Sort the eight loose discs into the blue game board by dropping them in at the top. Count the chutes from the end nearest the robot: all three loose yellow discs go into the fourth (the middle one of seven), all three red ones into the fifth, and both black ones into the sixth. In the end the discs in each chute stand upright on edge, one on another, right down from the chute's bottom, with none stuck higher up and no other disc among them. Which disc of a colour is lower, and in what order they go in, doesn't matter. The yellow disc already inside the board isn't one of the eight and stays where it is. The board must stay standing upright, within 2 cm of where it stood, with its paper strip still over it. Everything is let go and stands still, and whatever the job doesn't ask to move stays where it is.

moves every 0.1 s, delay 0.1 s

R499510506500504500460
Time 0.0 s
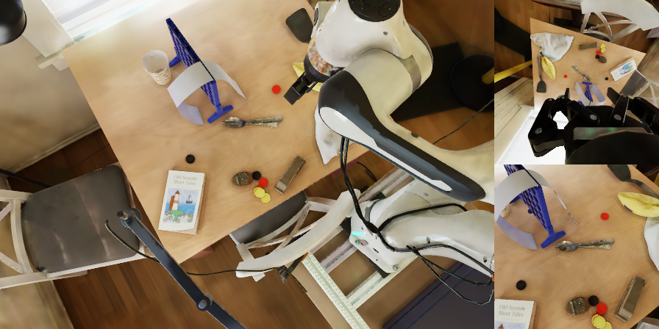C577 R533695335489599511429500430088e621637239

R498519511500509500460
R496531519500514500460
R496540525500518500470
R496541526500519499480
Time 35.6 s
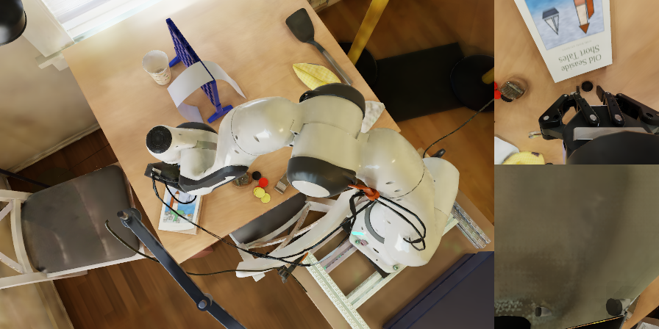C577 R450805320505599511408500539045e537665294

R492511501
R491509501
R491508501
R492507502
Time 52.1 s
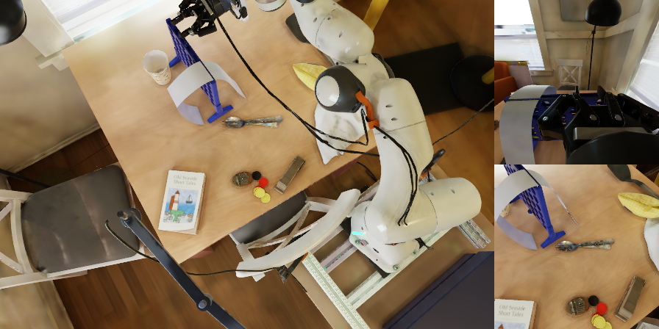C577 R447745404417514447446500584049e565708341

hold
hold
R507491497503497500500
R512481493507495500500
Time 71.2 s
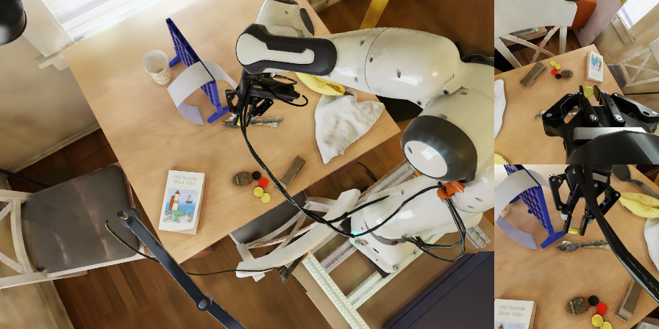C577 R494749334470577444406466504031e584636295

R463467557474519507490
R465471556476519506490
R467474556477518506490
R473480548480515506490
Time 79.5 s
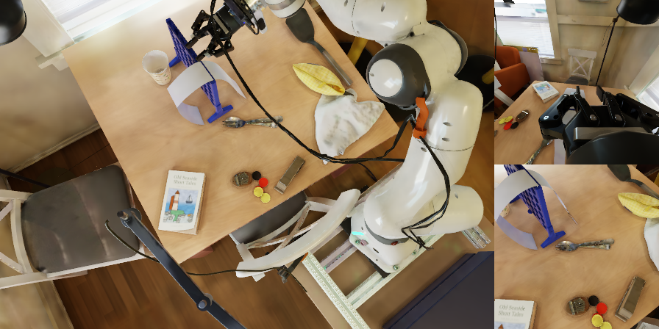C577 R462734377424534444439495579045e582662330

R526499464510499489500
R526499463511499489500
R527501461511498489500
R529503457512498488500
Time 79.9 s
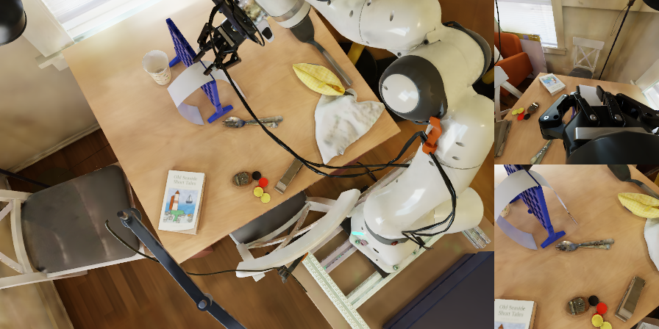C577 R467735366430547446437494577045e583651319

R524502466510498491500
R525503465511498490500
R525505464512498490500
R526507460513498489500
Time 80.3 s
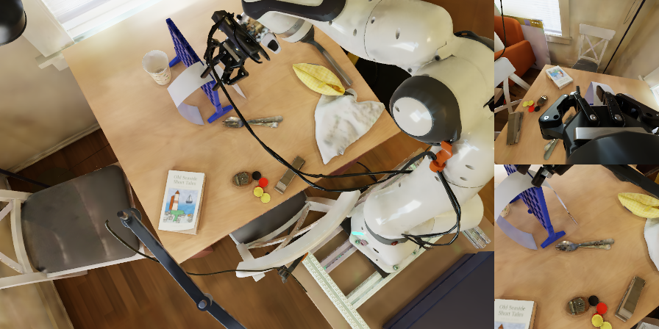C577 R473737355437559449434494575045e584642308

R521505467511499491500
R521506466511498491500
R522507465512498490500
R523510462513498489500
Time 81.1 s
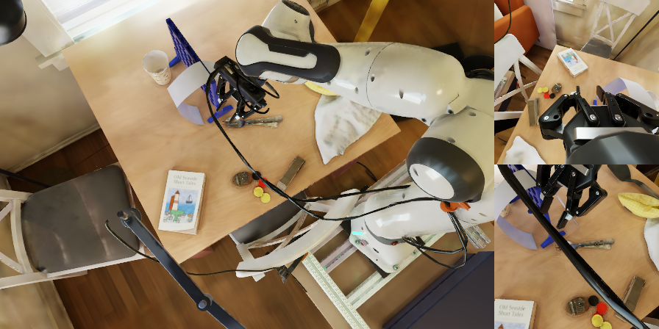C577 R484745335453579460428492569045e584632284

R516509471510500491500
R516510471510500490500
R517512471511500490500
R518516467512499489500
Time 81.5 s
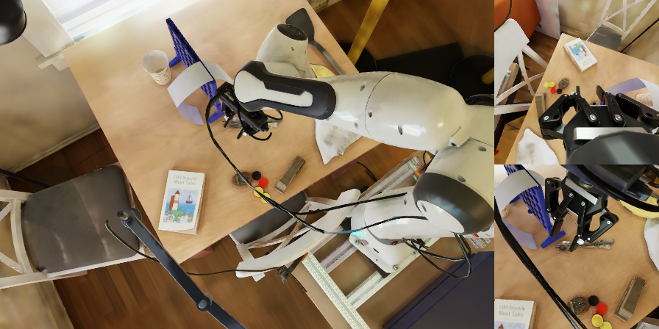C577 R490751325462586467425492566045e584631273

R513511473510500492500
R513513473511500491500
R514515473511500491500e507500472
R515520470512499489500e506501474
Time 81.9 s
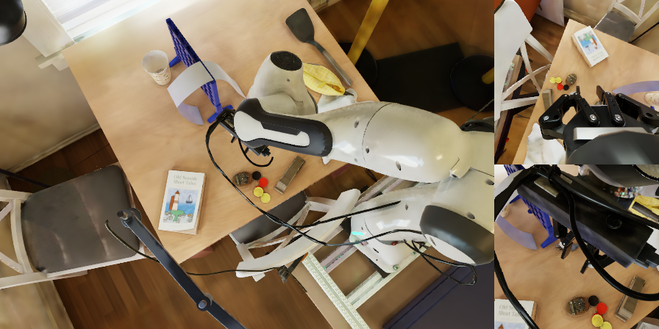C577 R495757317472593475423493563045e584630264

R510515475509500492500
R509517476510500492500
R509520477510499492500
R510525474511499490500
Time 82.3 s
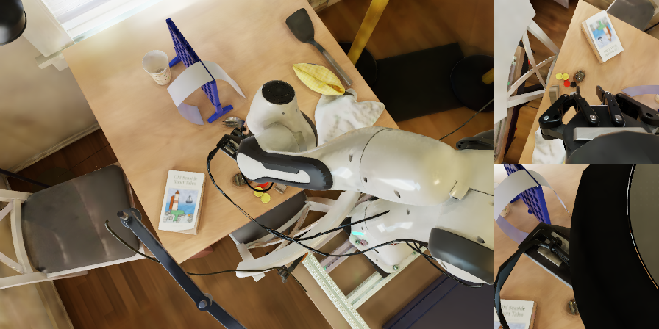C577 R499764309482597485420495560045e585631259

R507519478509500493500
R505522479509500493500
R505526481509499492500
R505533479510499491500
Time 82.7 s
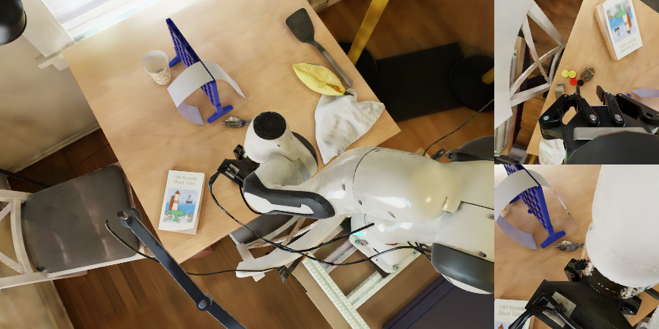C577 R504772302492600495418496557045e583631257

R501527482507500494500
R497530482505501495500
R495533483504501496500
R494538483503501496500e485516620
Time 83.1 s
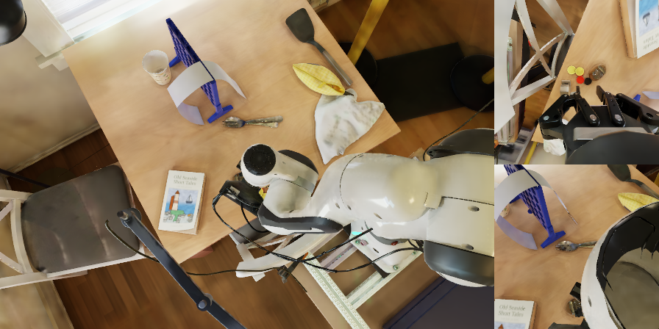C577 R509781298503600508416498554045e580632262

R490535481501502498500e485518614
R488539481498503499500e479524607
R489541483496504499500e474528592
R492540487496505498500
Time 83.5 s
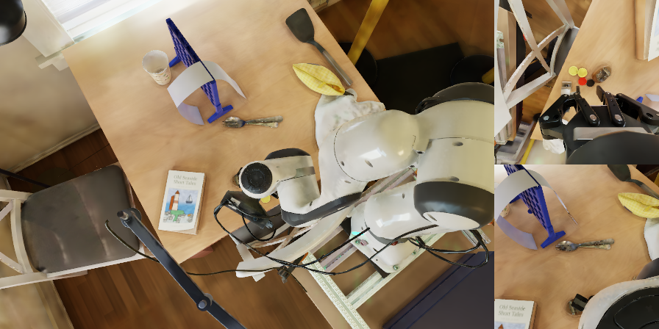C577 R509788295505599514414497551045e578633280

R492533493496505498500
R490524498498504498500
R489518502500503499500
R489514504501503499500
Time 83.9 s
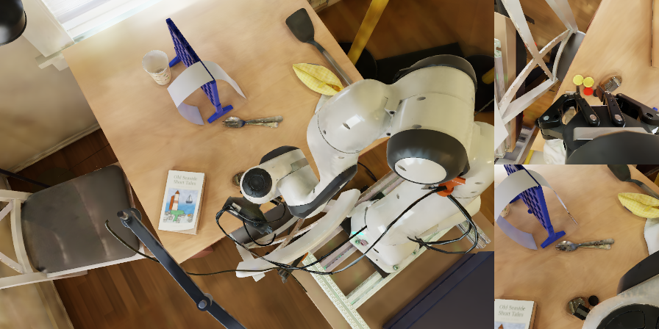C577 R510797291505599510415499552045e572639295

R490513505501503499500e482510507
R490513505501503499500e482509504
R490512505501503499500
R488509503501503500500
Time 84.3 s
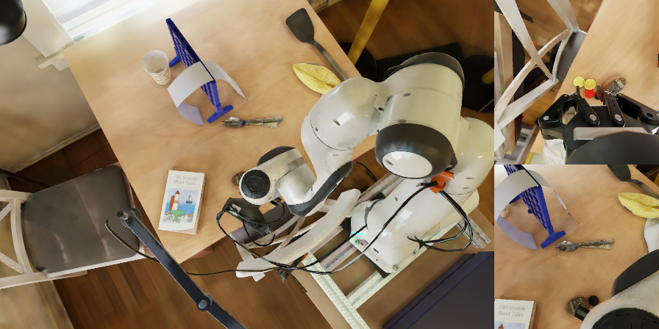C577 R510801291507599510415500553045e569641297

R488507504
R489505505
R489504505
R490504505
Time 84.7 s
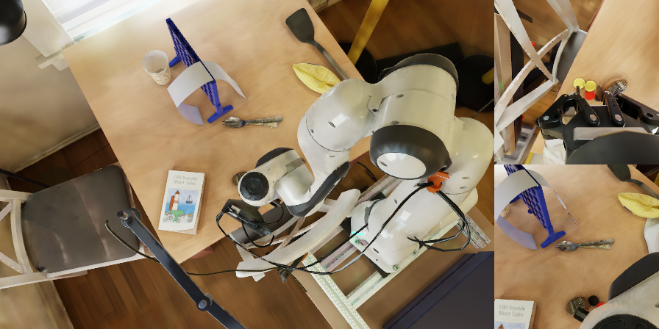C577 R510802290507599510415501553045e567642297

R490503505
R491503504
R494503502
R497502501
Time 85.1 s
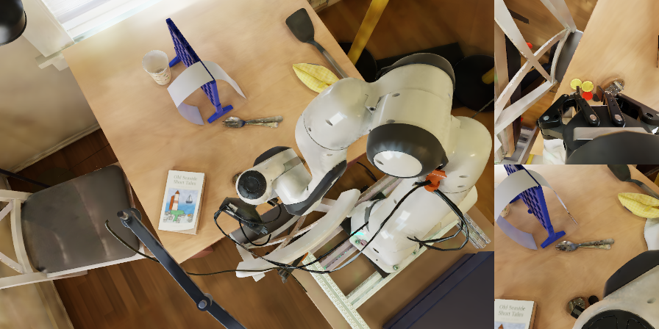C577 R508802291506599510416500554045e566643298

hold
hold
R502499502
R502499502
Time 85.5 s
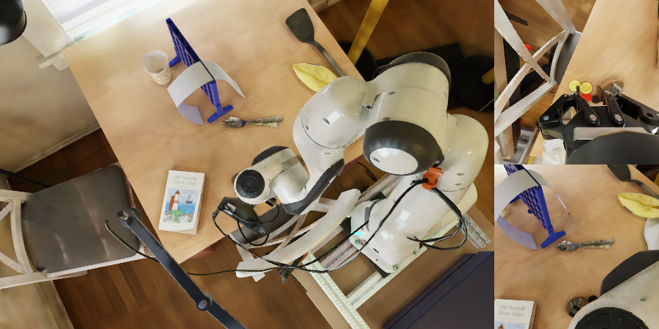C577 R507803291506599510416500555045e565643299

R501498502
R501498501
R500498501
hold
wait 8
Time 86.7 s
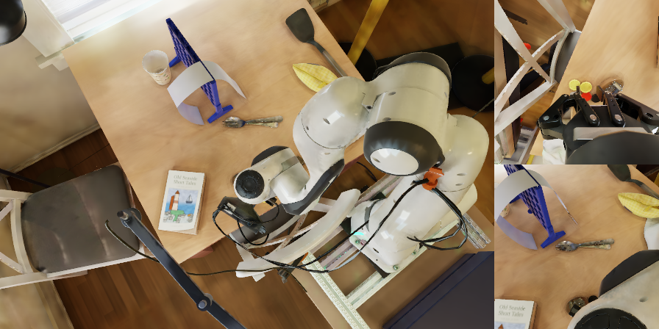C577 R507803292507599511416500555045e566643299

hold
R502500499
R502500499
R502503499
R501506499
R501509499
R501512499
R500513499e486507499
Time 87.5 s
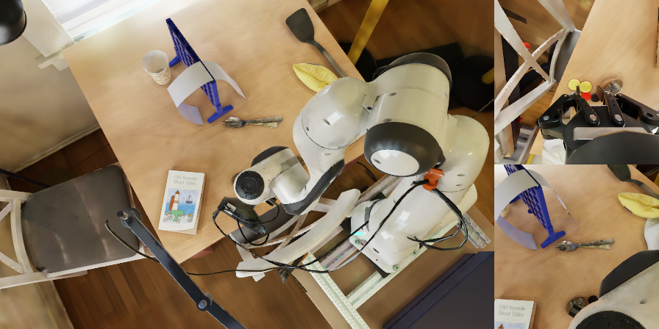C577 R507803292507599512416499554045e565643298

R500512498e487506500
R497510497
R495507496497501501500
R494506497497501502500
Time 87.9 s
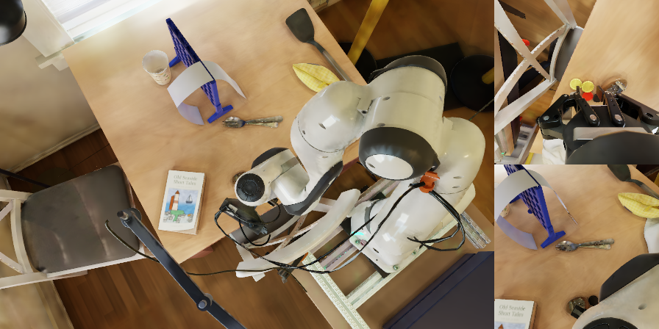C577 R509805292508599513416500554045e563644297

R495506498497501502500
R496506498497501501500
R497505497
R498504497
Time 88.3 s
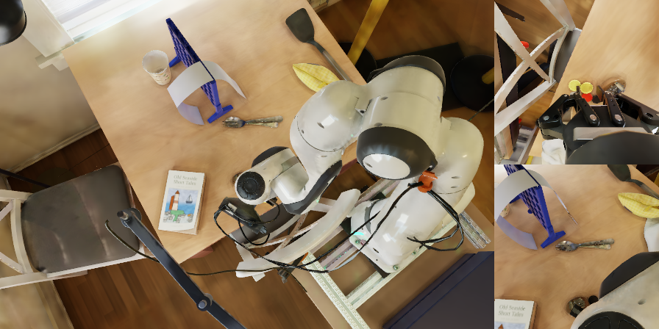C577 R508805292507599511416499555045e563644298

R499502498
hold
hold
hold
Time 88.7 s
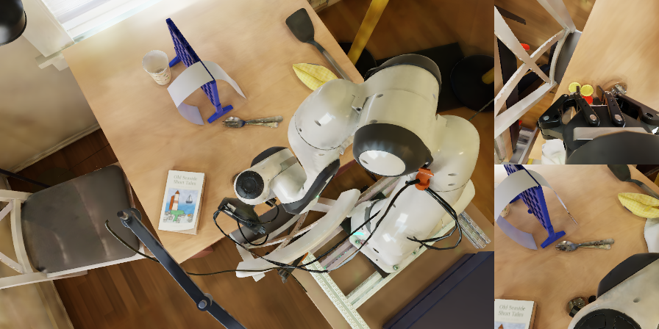C577 R507806291507599510416500555045e562645299

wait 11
R501502501
R501505500
R501507500
R501507499e492503497
R500507498e492503497
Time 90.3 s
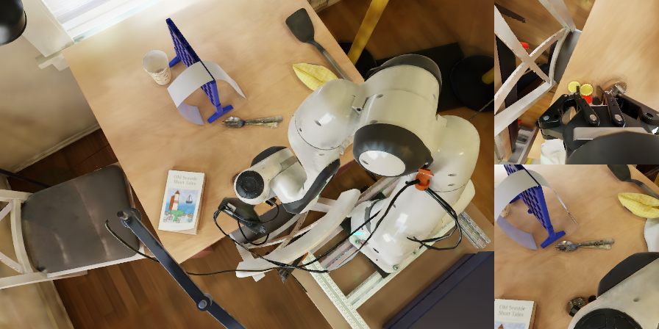C577 R507806292507599510416500554045e562645299

R500506497
R500504497
R499503498
R500503499
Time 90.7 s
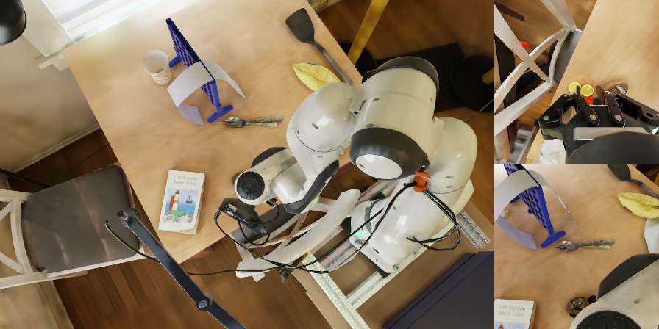C577 R507807292507599511416500554045e561645298

R500503499
R499503498
R499503498
R499502498
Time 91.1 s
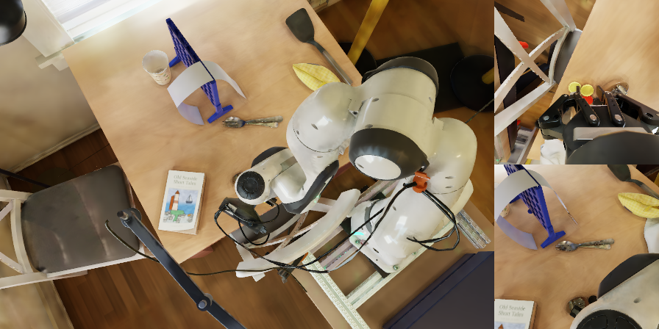C577 R507807292507599511416500554045e560645298

R499502499
R499502500
hold
R499501500500500500460
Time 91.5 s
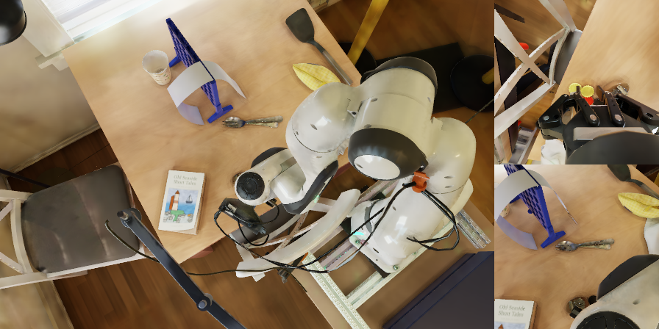C577 R507808292507599510416500555045e560646298

R500501500500500500460
R500500500500500500460
R500500501500500500470
R500500501500500500470
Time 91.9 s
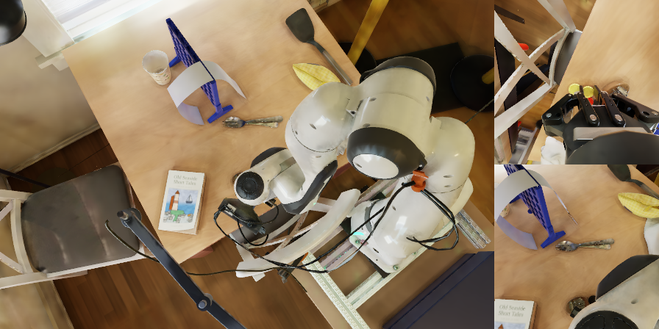C577 R507808291507599510416500555031e560646298

R501500501500500500470
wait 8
R501486500
R501473500
R498450504495501505490
R499430509492501509490
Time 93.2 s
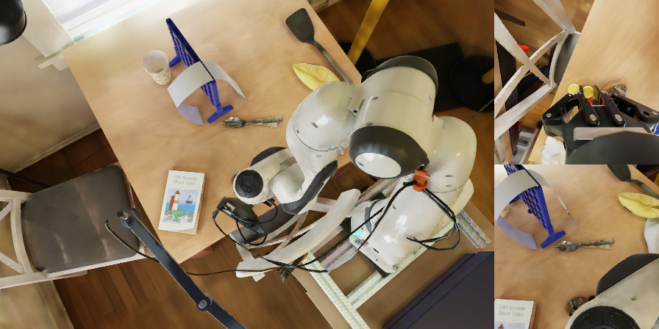C577 R506806291506600507417501556031e562644297

R499420523489502514490
R501418535489502516490e558457385
R507437532493501513490e542469397
R501435539490502516490e536477403
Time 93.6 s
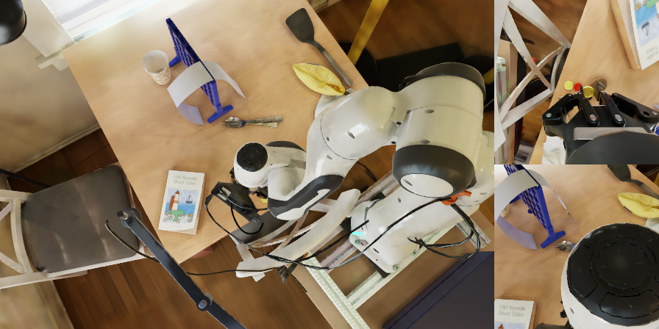C577 R501790294497600495420500560031e574636288

R494428546487502519490e533483416
R494438537489501517490e528488432
R484432542486501520490e525492451
R474429544484501521490
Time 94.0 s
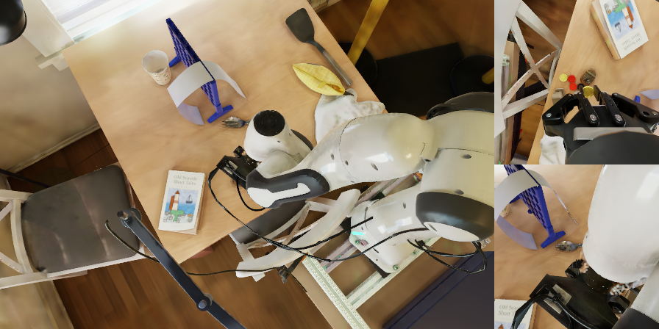C577 R501778305486598487423497564031e580631273

R467432545482501521490
R465438546481501521490
R464445548480502521490
R462450550479502521490
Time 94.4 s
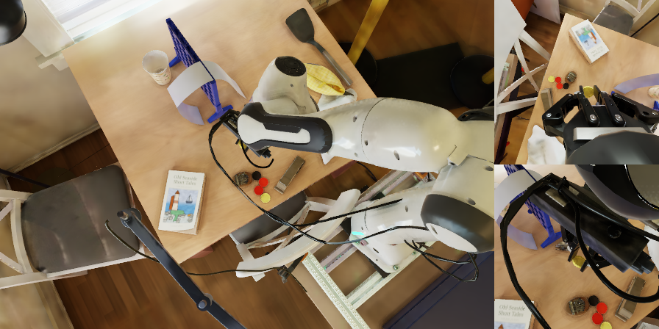C577 R495759321467591475427492568031e585631271

R462459544480501519490
R462466539482501518490
R462471534483500517490
R468477522487499514490
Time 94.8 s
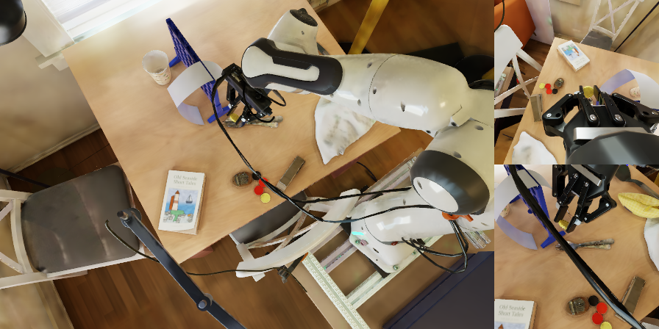C577 R489748337452580464431492572031e584632282

R468477522487499513490
R468475525487500514490
R466471529486500515490
R471474524489500513490
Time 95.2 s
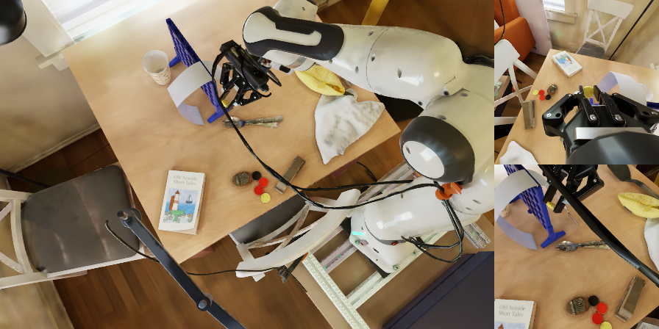C577 R483744346444571457434493575031e583635294

R470475527488500514490
R469476529488500515490
R466474532487500516490
R470477526489500514490
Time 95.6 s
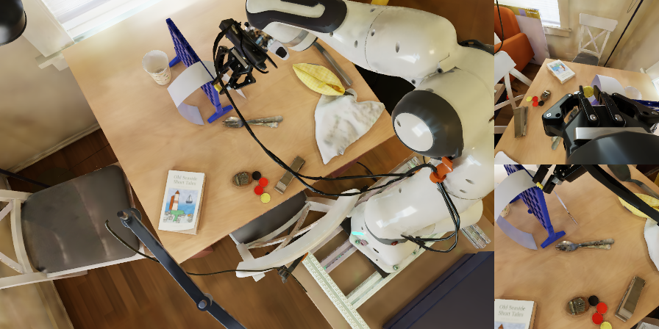C577 R478739356437562453437494577031e583640304

R470478529488500514490
R468479531487500515490
R465477535486501516490
R469479529488500514490
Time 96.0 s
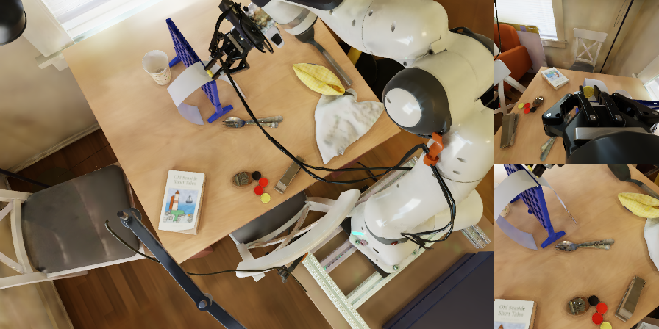C577 R473737366430551449439495579031e583647315

R469483531487501513490
R467485533487501514490
R466486535486501514490
R469486529488500513490
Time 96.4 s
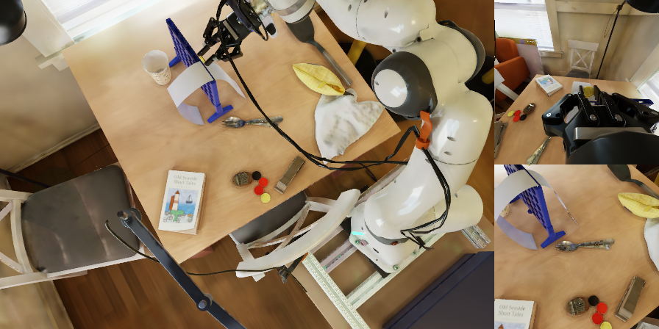C577 R468737376425539447441496581031e582656325

R471492524489500513490
R472495519490500512490
R473495514490500511490e485536519
R475493510491500510490e485532515
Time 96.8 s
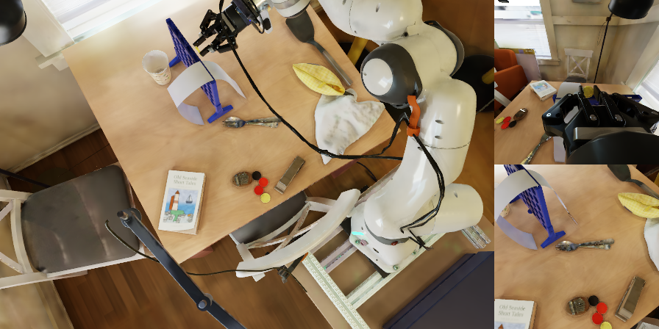C577 R464740385421529446444498583031e581667333

R477492508493499509490
R480490506495499508490
R482488505495499507490
R483488504495499507490
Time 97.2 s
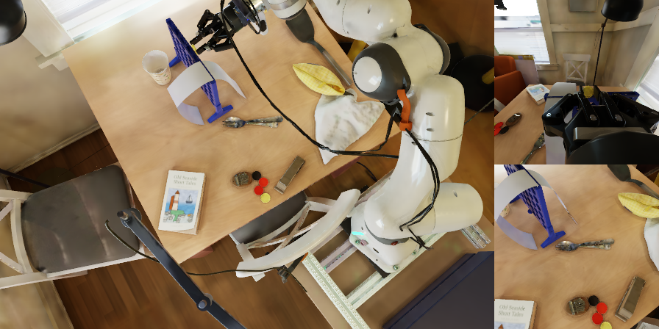C577 R461743388419522446445500583031e579675337

R483488503495499506490
R483488503495499506490
R484486501496499506490
R485484499497498505490
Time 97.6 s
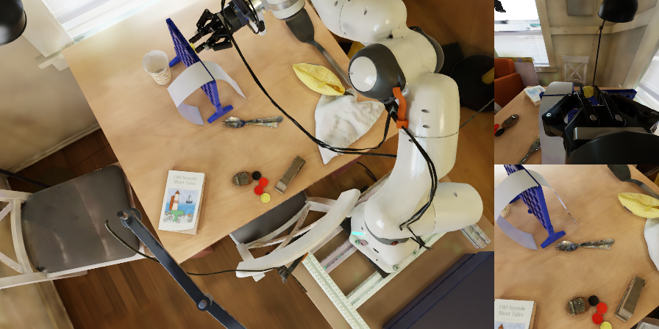C577 R460745390418519446445500584031e578679339

R486483497497498505490
R487482496498498504490
R487482495498498504490
R488482495498498504490
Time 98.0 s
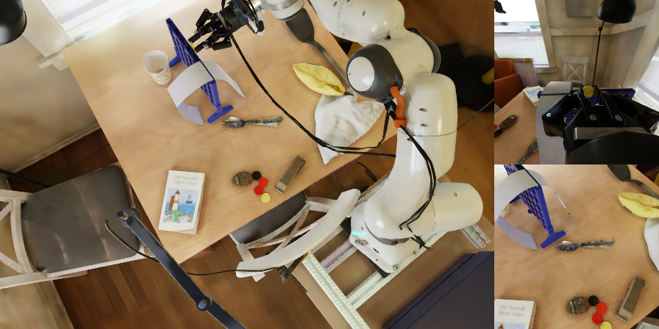C577 R459745391418517446445500584031e578681340

R489485496498499503490
R493491497
R497496499
hold
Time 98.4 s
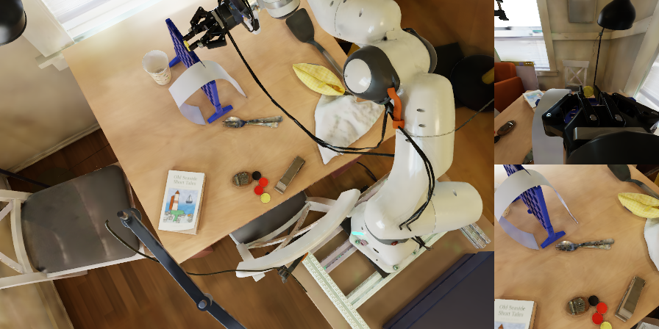C577 R456741390418514445444500583031e576681339

R503501502
R503501502
R502500501
hold
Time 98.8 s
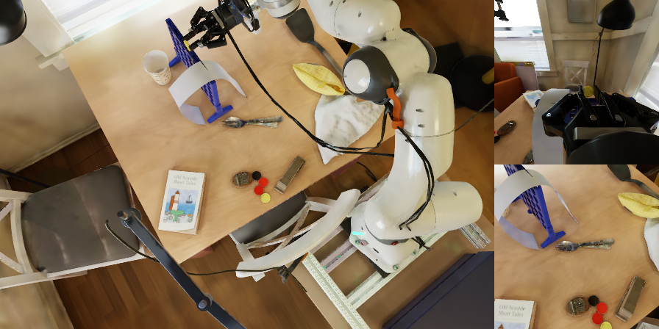C577 R456741390418514445444500583031e576681339

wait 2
R502502500
R502504500
R502506500
R502508499
R501508499
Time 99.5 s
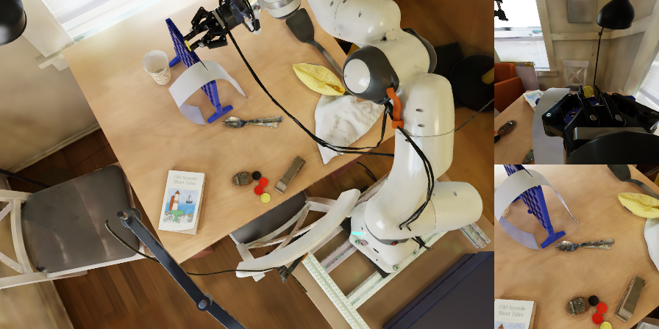C577 R456742390418514445445501583031e576682339

R501508499
R501508499
R500508499
R500507499
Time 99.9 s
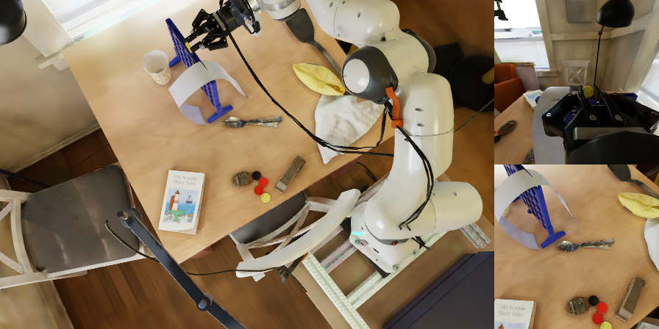C577 R457744390418513445445502583031e576683340

R500505500
R500504500
R500503500
R500502500
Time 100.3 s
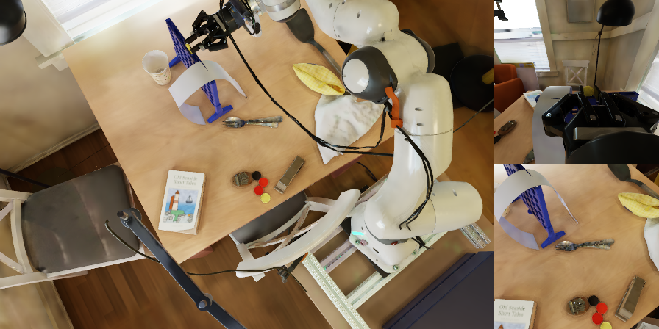C577 R457745390418513445445502583031e576683340

R500502500
R500502500
R500502500
R500502500
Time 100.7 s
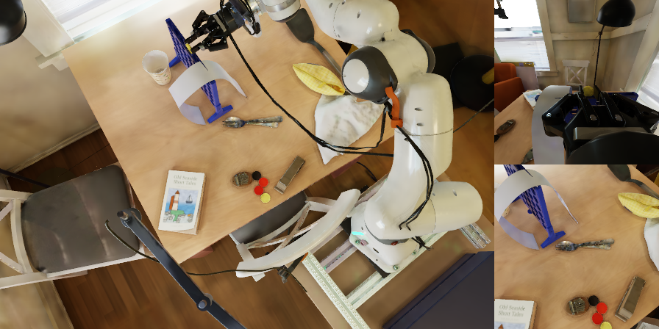C577 R457745390418513445444501583031e576683340

R500502500
R500502500
hold
R500502500500500499514
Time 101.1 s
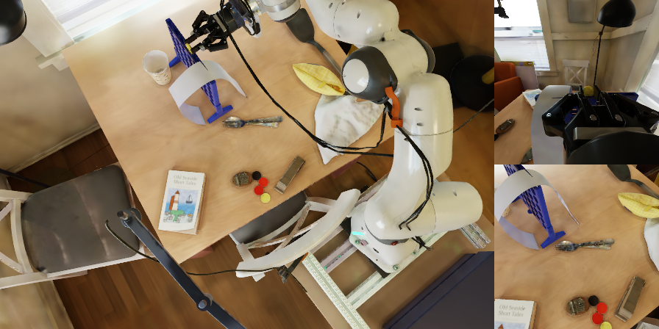C577 R457745390418513445444500583031e576683340

R500502501500500499514
R500501501500500499514
R500501501500500499507
hold
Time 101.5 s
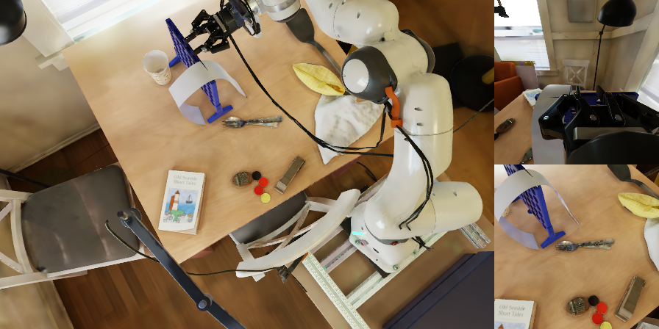C577 R457745390418513445444500583045e576683340

hold
hold
hold
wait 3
R505490496503498499500
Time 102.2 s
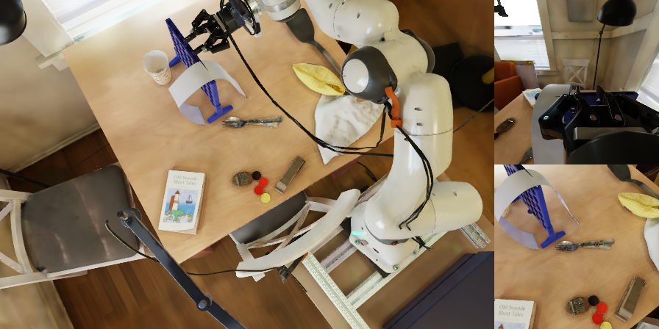C577 R457745390418514445444500583045e576683340

R510481492507495498500
R522469479513491497500
R532459466518487496500
R538463456519486496500
